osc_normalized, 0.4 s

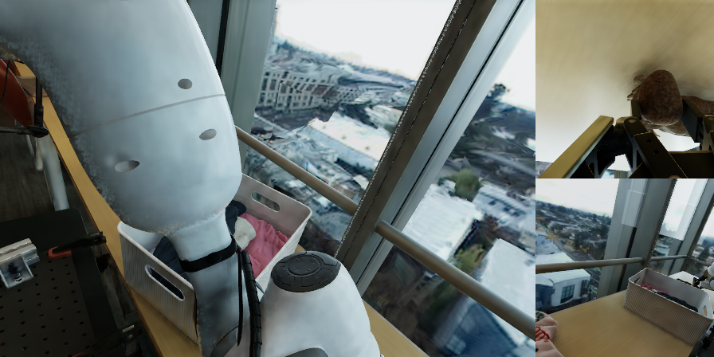R 595 -478 75, 34 -48 -81, 81 59 -1, 42. Camera 304 -414 552, 61 63 -49, 78 -58 22

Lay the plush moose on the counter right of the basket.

[0.000, 0.000, -0.002, -0.001, -0.004, -0.002, -0.19]
